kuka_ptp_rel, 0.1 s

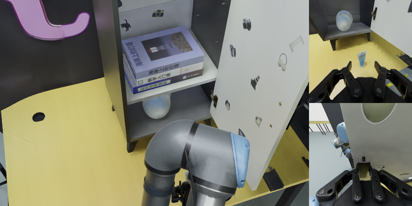R joints -78 -56 -123 -77 144 -74, 268 -223 557, -2 82 -57, 100 3 0, 33. L joints -129 -145 -148 78 105 -11, 320 12 146, 78 -31 -54, -37 -93 1, 76. Camera -190 322 1307, 60 -20 -77, -32 -95 0

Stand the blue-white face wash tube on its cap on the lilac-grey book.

R: GRIP(0.0)
L: PTP_REL {A1 0.05, A2 -0.24, A3 0.10, A4 0.14, A5 -0.03, A6 0.03}
L: GRIP(75.8)
